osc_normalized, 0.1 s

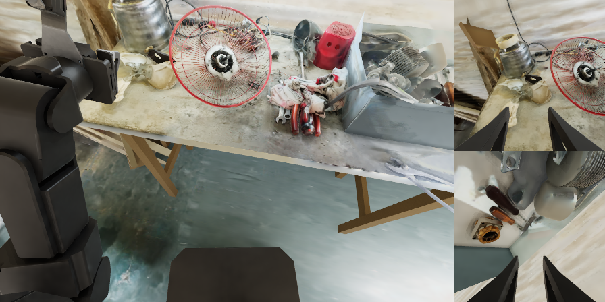R 568 -561 186, 65 -6 -76, 66 55 52, 28. L 532 237 218, 96 -4 -27, -10 -97 -22, 44. Base. Camera 216 26 432, 50 0 -87, -1 -100 0

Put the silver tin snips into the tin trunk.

[-0.132, 0.082, 0.009, 0.092, -0.022, -0.117, 0.45, 0.000, 0.000, 0.000, 0.000, 0.000, 0.000, 0.09, 0.000, 0.000, 0.000]
